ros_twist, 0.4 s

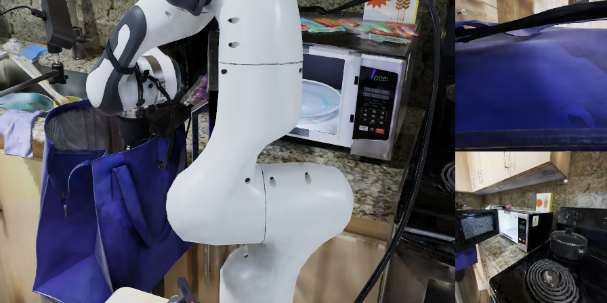R 340 407 41, -2 -2 -100, -100 -1 2, 30. Camera -672 -235 764, 81 34 -48, 40 -92 1

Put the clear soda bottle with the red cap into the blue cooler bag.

twist: {linear: {x: 0.000, y: 0.000, z: -0.026}, angular: {x: 0.00, y: 0.01, z: 0.00}}
gripper: {position: 0.000}
